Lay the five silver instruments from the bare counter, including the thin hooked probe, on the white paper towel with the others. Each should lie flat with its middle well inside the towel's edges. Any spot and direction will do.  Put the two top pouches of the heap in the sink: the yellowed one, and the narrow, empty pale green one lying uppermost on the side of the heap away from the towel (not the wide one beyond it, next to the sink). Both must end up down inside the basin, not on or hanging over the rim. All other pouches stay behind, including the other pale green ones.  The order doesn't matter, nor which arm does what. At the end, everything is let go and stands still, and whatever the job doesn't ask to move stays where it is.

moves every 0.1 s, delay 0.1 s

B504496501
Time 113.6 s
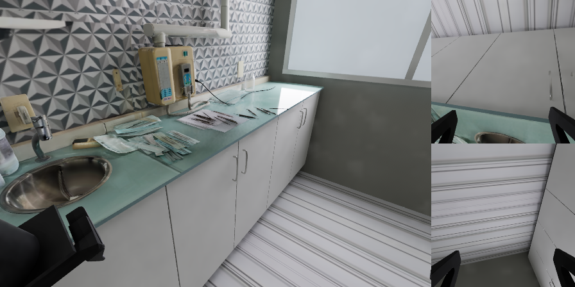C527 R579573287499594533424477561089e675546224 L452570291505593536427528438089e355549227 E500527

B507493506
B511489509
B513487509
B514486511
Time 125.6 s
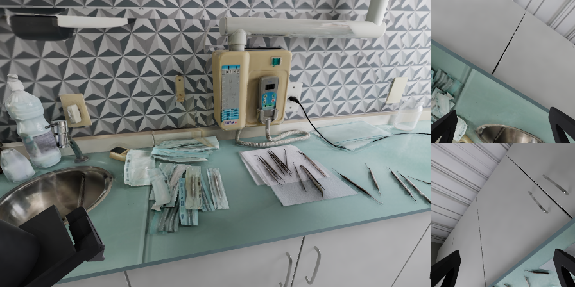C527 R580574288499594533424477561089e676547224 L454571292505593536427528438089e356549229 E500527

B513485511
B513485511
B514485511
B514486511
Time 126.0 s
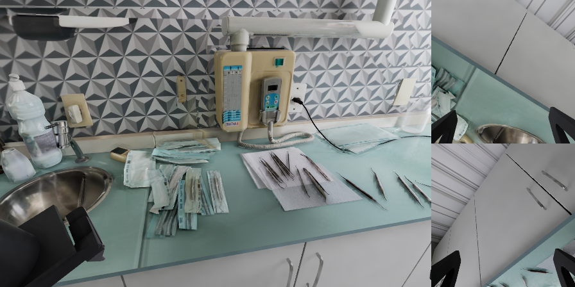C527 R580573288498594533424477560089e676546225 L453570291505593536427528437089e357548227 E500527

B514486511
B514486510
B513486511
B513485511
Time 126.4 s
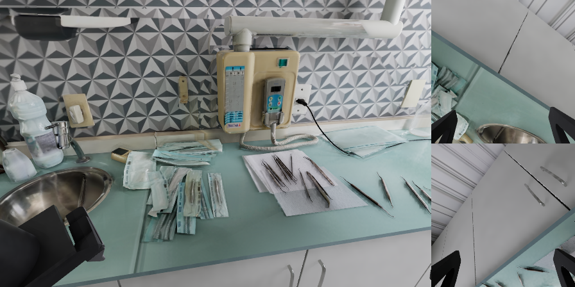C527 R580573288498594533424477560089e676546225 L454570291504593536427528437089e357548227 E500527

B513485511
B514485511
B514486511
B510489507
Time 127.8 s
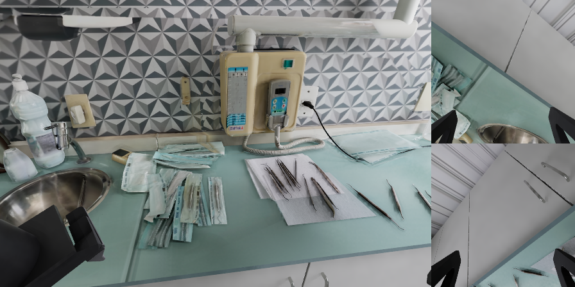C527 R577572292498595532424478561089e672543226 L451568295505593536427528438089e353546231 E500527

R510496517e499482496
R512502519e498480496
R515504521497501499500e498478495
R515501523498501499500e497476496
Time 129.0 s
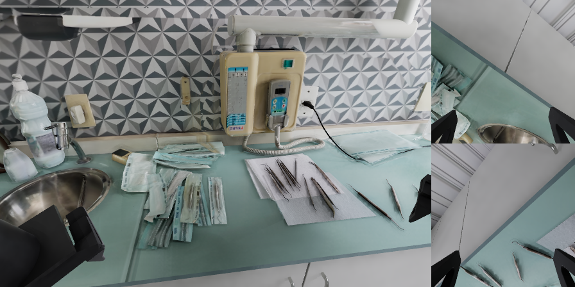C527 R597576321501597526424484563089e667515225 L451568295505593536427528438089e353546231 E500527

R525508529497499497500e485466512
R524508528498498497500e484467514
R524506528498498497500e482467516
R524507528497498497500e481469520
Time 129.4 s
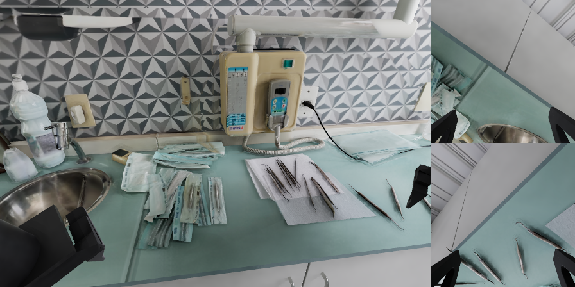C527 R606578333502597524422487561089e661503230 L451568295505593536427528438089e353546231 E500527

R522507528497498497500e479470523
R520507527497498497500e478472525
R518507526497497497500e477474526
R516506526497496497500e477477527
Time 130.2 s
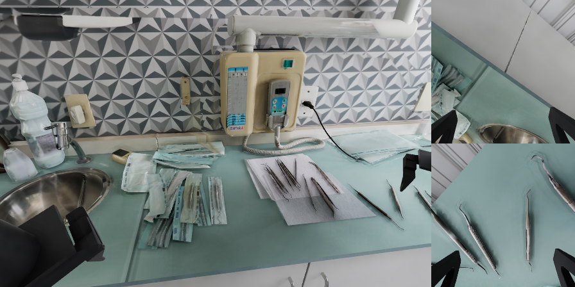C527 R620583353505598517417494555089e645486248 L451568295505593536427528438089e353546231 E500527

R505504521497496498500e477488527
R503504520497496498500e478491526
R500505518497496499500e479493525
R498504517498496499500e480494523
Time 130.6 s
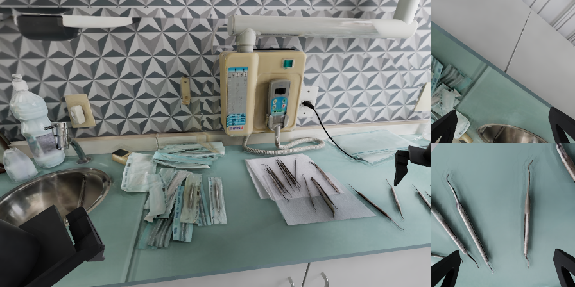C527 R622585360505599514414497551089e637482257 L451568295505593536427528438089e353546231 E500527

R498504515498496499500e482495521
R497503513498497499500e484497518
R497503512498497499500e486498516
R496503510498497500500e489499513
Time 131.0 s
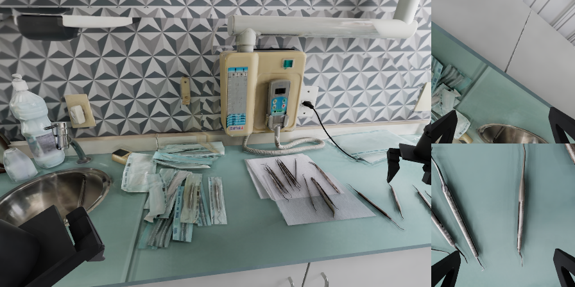C527 R622586365505599512412499548089e631480263 L451568295505593536427528438089e353546231 E500527

R496502507e491499510
R496501504e494499506
R496501502e497499503
R496501502
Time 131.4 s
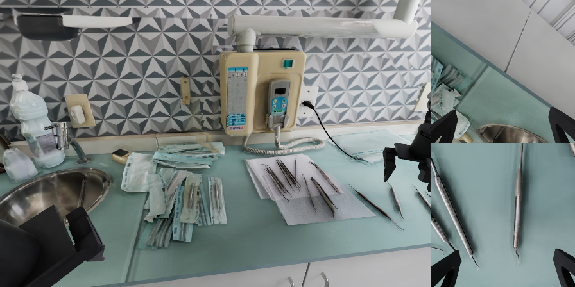C527 R622586367505599511411500546089e629480266 L451568295505593536427528438089e353546231 E500527

R497500502
R497500502
R497500502
R497500501
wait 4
R496501498500500500460
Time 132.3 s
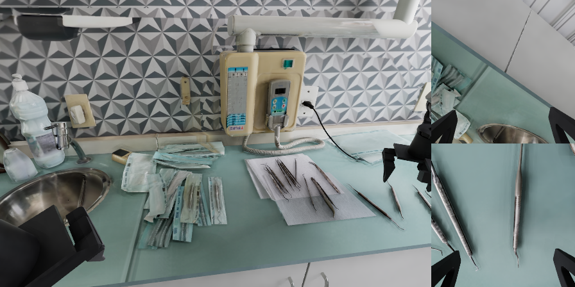C527 R622587367506599510411500546089e629480267 L451568295505593536427528438089e353546231 E500527

R494502497500499499460
R491505496500499499460
R489507495500499500474
R492510496501500500490
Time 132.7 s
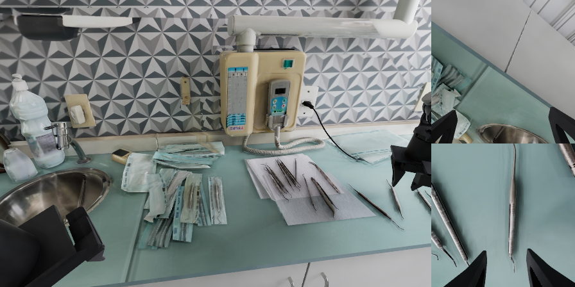C527 R618588366506599510411500545029e628480267 L451568295505593536427528438089e353546231 E500527

R496513497
R499513498e507508503
R500511499e508509503
R501509499
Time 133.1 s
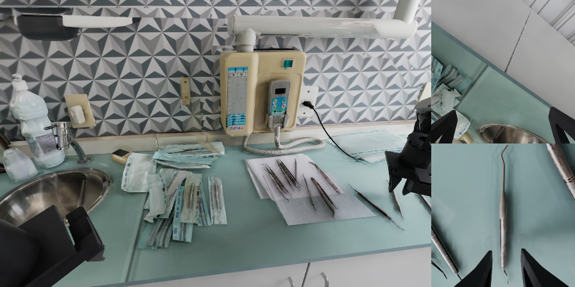C527 R616592366505599512411499545027e629481268 L451568295505593536427528438089e353546231 E500527

R502508499
R502507499
R502507499
R502507499
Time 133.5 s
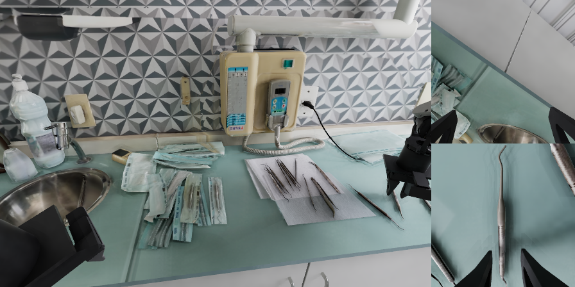C527 R617595366506599511411500545027e630482269 L451568295505593536427528438089e353546231 E500527

R501506498
R501504498
R501502499
hold
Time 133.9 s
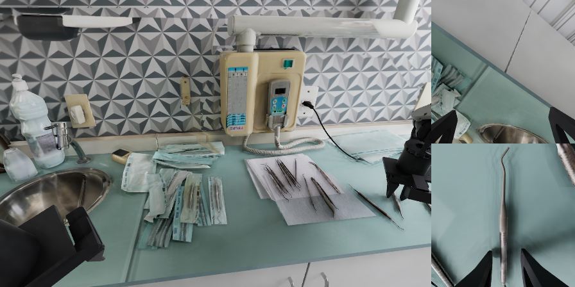C527 R617596365506599511411500545027e630483269 L451568295505593536427528438089e353546231 E500527

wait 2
R500499500
R500499500500500500473
R500499500499500500473
R500499500500500500487
hold
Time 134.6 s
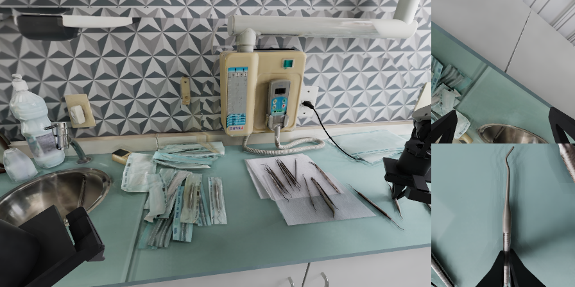C527 R617596365506599511411500545005e630483269 L451568295505593536427528438089e353546231 E500527

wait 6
R500496500
R500491500
R498480500
R497470501
R479470504500493500496
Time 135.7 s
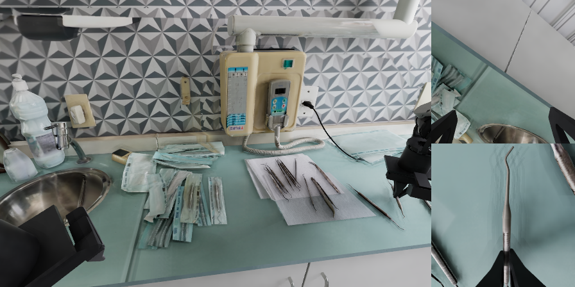C527 R617591364506599510411500545005e629481268 L451568295505593536427528438089e353546231 E500527

R462475505501486499496
R445486506501481500496
R439496503500479500496e489501513
R442503503499480500496
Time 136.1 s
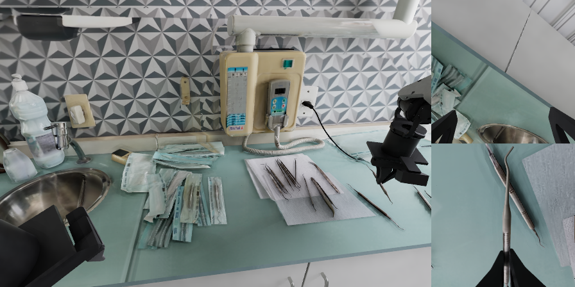C527 R597582368503599514403500523005e625479269 L451568295505593536427528438089e353546231 E500527

R448510501498482500496
R465518500498487499496
R475523500499492499496
R488521499499496499496
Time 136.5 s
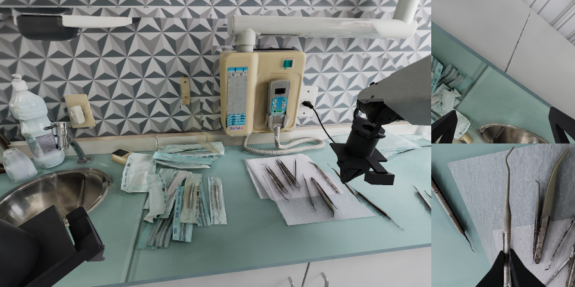C527 R580587369500599513400500503006e622481275 L451568295505593536427528438089e353546231 E500527

R496516499
R499507500
R500502501
R500500501
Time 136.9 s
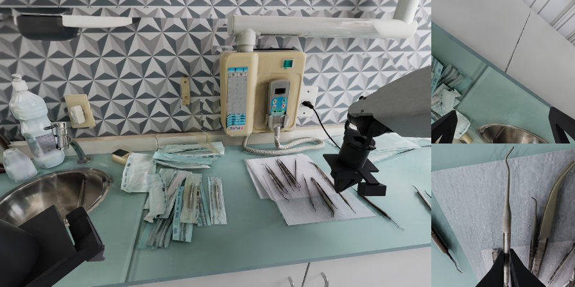C527 R579592368501599511400501502006e621483278 L451568295505593536427528438089e353546231 E500527

hold
R499502501
R498504501
R499505500
R499506500
R499504500500500500514
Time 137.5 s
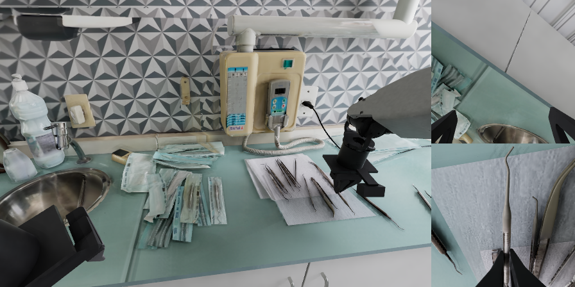C527 R579593368501599512400501502006e621483278 L451568295505593536427528438089e353546231 E500527

R499502500500500500513
R499501500500500500510
hold
hold
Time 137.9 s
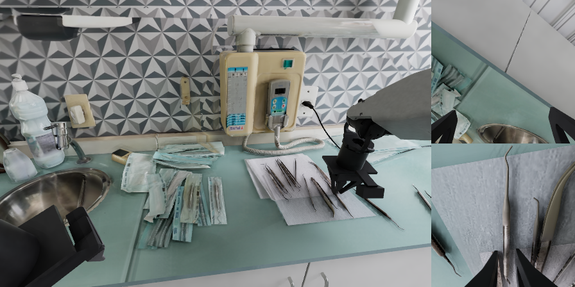C527 R579594368501599512400501502017e621483279 L451568295505593536427528438089e353546231 E500527

hold
R499495500
R499491500
R507484497500498500500
R513479494500496500500
R530484489501491501500e527500474
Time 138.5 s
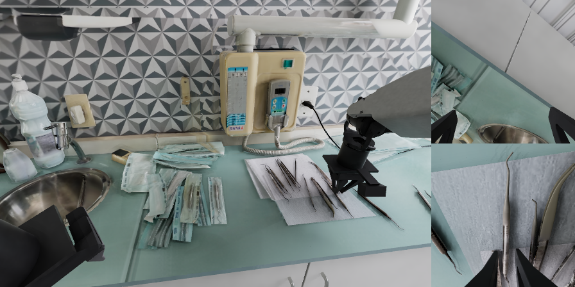C527 R580590367501599511400501498017e624484276 L451568295505593536427528438089e353546231 E500527

R543493484501488501500e541510469
R545502482500490501505
R534504485500491502505
R520508490500494502500e515506487
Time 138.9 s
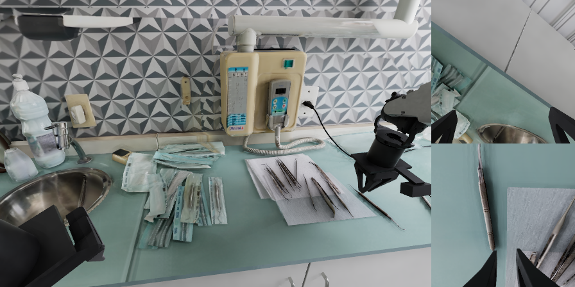C527 R596589362499599512402502482021e634486267 L451568295505593536427528438089e353546231 E500527

R509509494e496492496
R502500500
R496494502
R500496501
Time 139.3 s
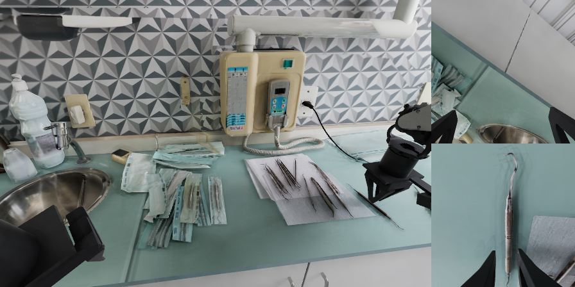C527 R598592360498599512402500479021e637487265 L451568295505593536427528438089e353546231 E500527

hold
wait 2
R501504499
R502508498
R501511498e484488506
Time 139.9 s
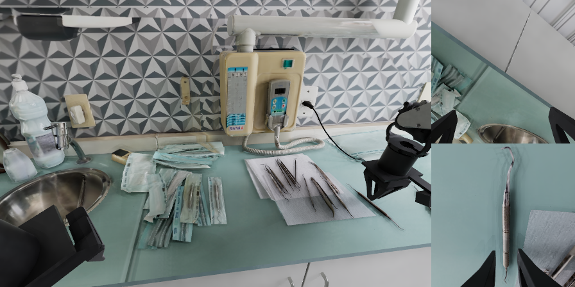C527 R598592360498599513402500479021e635486265 L451568295505593536427528438089e353546231 E500527

R501511498e478483508
R501507499
R495503502
R498504500500500500479e487492505
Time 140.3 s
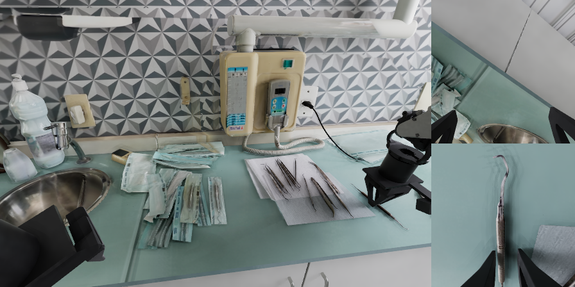C527 R598595360498599513402500479021e631482267 L451568295505593536427528438089e353546231 E500527

R501503499499500500479e489493504
R501500500499499498493
R498499498499499498495e494498504
R498499499499499499495
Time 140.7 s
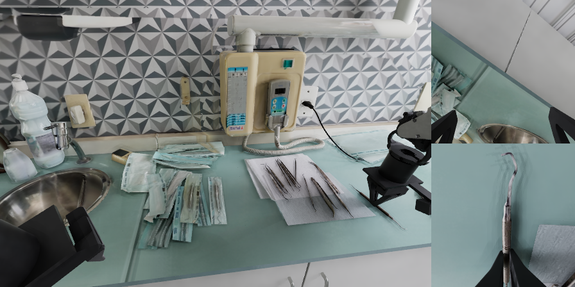C527 R599596360497599512402499480006e630481267 L451568295505593536427528438089e353546231 E500527

R499499500500500499495
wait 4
R500496500
R500490500
R499478502e479480495
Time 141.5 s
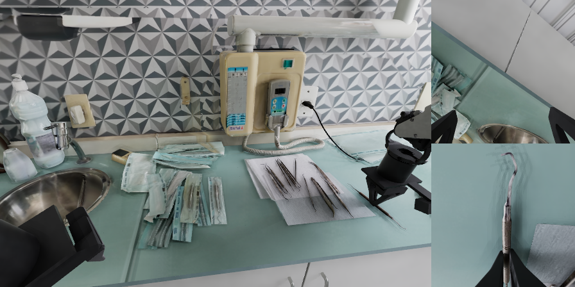C527 R599595359498599512402500480006e626479267 L451568295505593536427528438089e353546231 E500527

R497466506e471472493
R486467527501503498495
R473474546502506499495
R468491556501508499495e436496545
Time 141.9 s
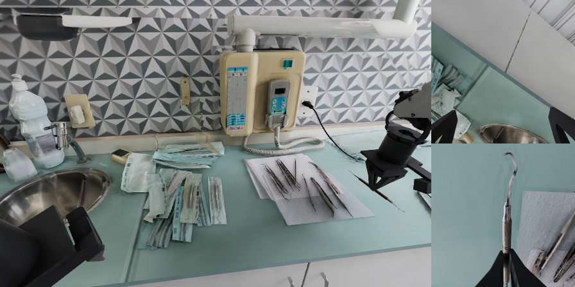C527 R593582369497599514401499485006e615473270 L451568295505593536427528438089e353546231 E500527

R468505555498509498495e431505552
R466507559498510498495e431514553
R460505568500509499495e432522555
R464513557500507499495e443526548
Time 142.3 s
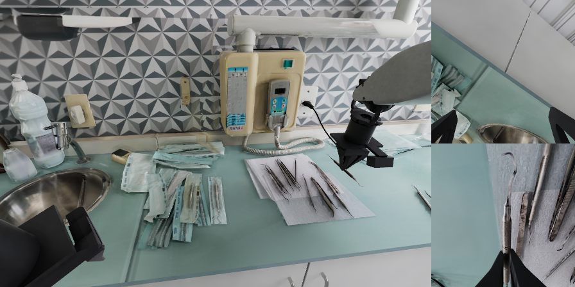C527 R584582387499599513400499497006e596476285 L451568295505593536427528438089e353546231 E500527

R471523543500505498495e456528540
R485526521499502498495
R496522505
R504510501
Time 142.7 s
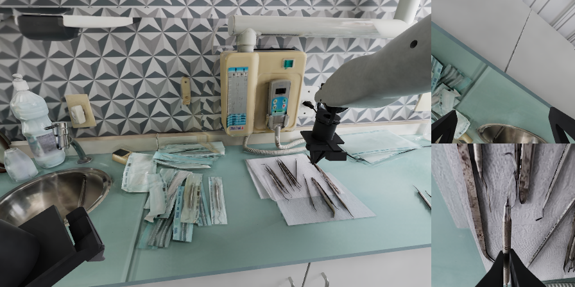C527 R574592397500599511400500500006e583483297 L450568294505593536427528438089e353546231 E500527

R504500502
R503497502
R502498501
R503498501
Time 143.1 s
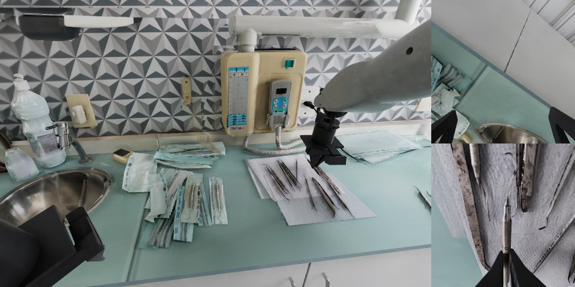C527 R575592398500599511400500501006e584484297 L451568295505593536427528438089e353546231 E500527

R503498501
R502498501
hold
hold
hold
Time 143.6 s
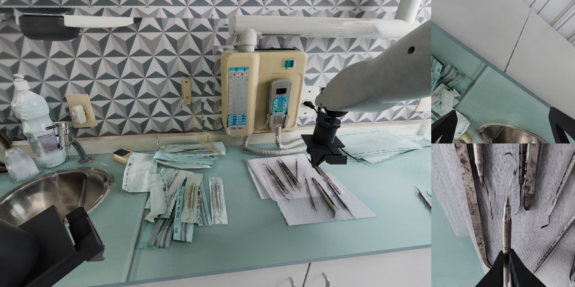C527 R576592398500599512400500501006e584484297 L451568295505593536427528438089e353546231 E500527

hold
R501503500
R502506500
R502509499
R501510499
R500508499499500500514
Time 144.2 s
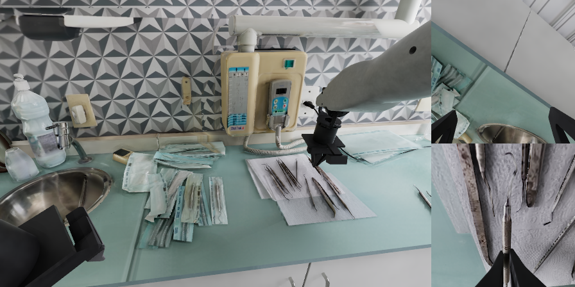C527 R576592399500599513400500502006e584484297 L451568295505593536427528438089e353546231 E500527

R500506498499500500512
R499504498499500500510
R499503499
R499502499
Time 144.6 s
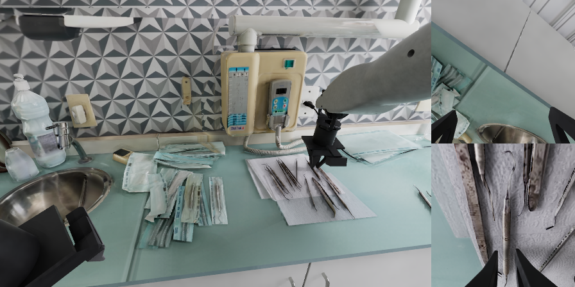C527 R576593398500599513400500502017e585484298 L451568295505593536427528438089e353546231 E500527

R499503498
R499498499
R500493500
R503481498
R506472496e496484488
R522475486501504500500e504479480
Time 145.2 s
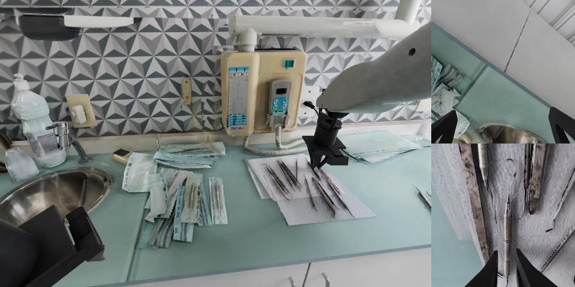C527 R577590397499599511400499502017e586482296 L451568295505593536427528438089e353546231 E500527

R537484476501506499500
R545494466500508501500
R554497462500509501500
R556498461500509500500
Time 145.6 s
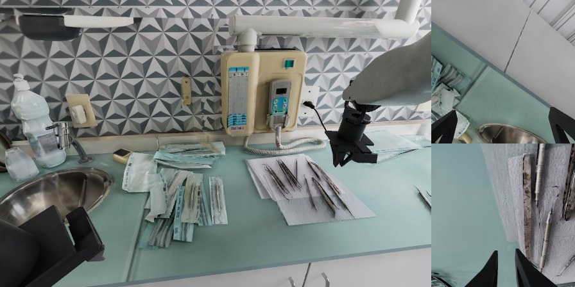C527 R595586385502599511401501512017e591475287 L451568295505593536427528438089e353546231 E500527

R551496463501509501500
R550495464501509501505
R550496464501508501505
R548498466501507500500
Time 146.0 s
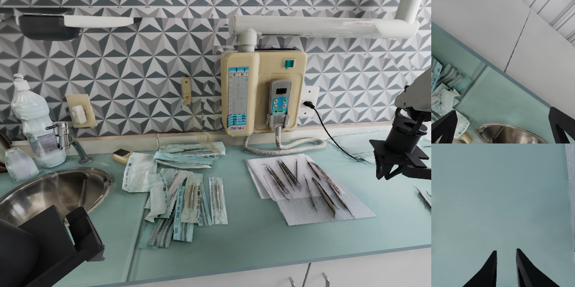C527 R617586370504599511403501524020e602470276 L451568295505593536427528438089e353546231 E500527

R544499468501507501500
R531506476500506501500
R522512484500504501500
R509513493
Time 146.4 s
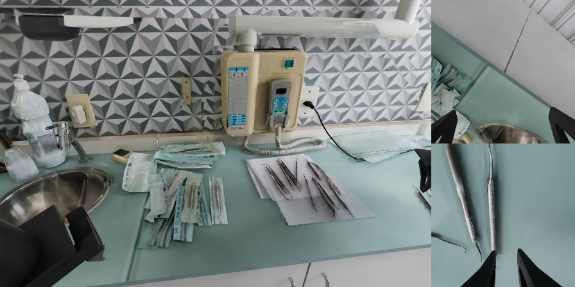C527 R632588359505599512406501533021e610468269 L451568295505593536427528438089e353546231 E500527

R503513496e499502505
R499508499e496501505
R499503499
hold
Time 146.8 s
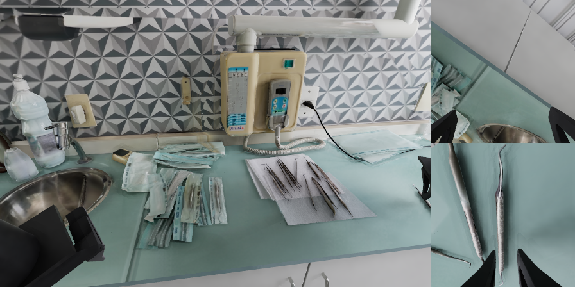C527 R632591359503599511406499533021e611470269 L451568295505593536427528438089e353546231 E500527

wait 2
R503502500
R506505500
R504508500
R502511499
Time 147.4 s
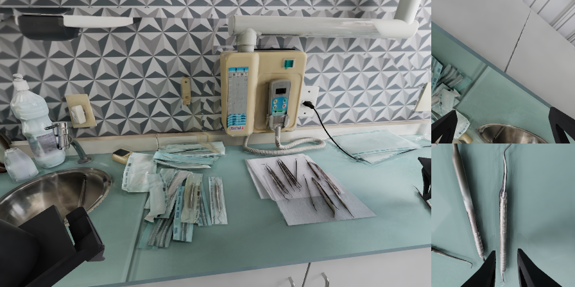C527 R633592359504599511405501532021e611470270 L451568295505593536427528438089e353546231 E500527

R502510499
R501509499e495502507
R500505500500501500480e494500505
R500502499500501499480
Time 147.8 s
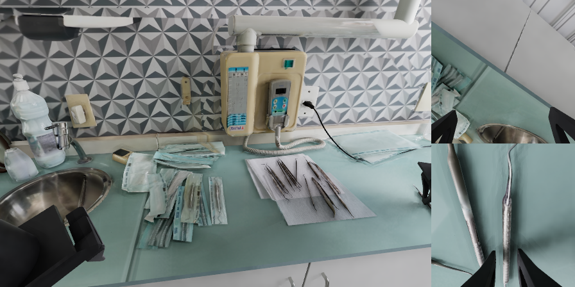C527 R635596358505599511406501533008e612471271 L451568295505593536427528438089e353546231 E500527

R498500501500500500493
R498500501500500501495
R499500501500500501495
R499500500500500501495
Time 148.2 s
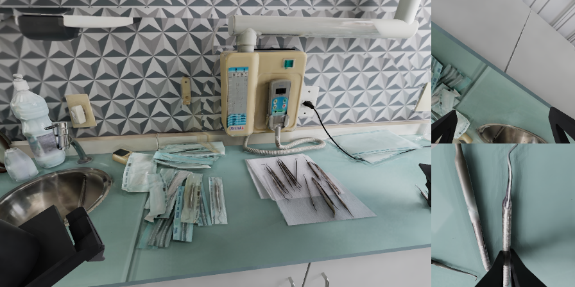C527 R635596358505599511406501533006e611471272 L451568295505593536427528438089e353546231 E500527

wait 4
R500495500
R500490500
R497479500
R495468502
R474470504501497499495
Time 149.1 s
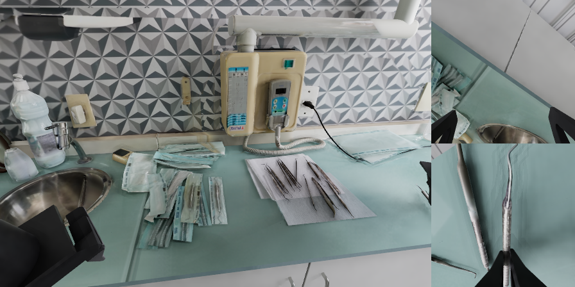C527 R633591357503599510406500533006e608469270 L451568295505593536427528438089e353546231 E500527

R455478505502494499495
R438490504501492499495
R435497503500492499495e459488505
R436499503500492499495
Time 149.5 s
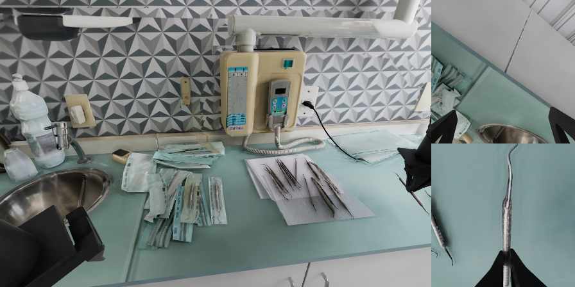C527 R611585360502599512403499525006e598464269 L451568295505593536427528438089e353546231 E500527

R435499503500492498495
R436499502500492499495
R437500502499492498495
R437500503500493499495
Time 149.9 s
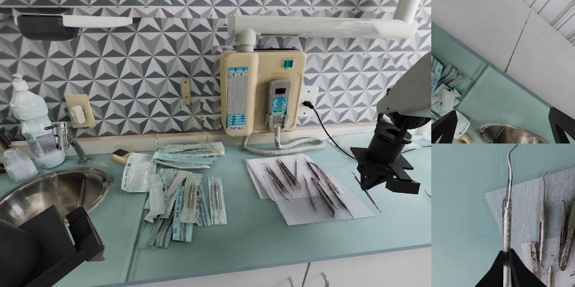C527 R584584362501599512401499513006e584461271 L451568295505593536427528438089e353546231 E500527

R436500503500492498495e475500505
R440501503500493498495e483502506
R444503503500494500495
R465513503500496499495
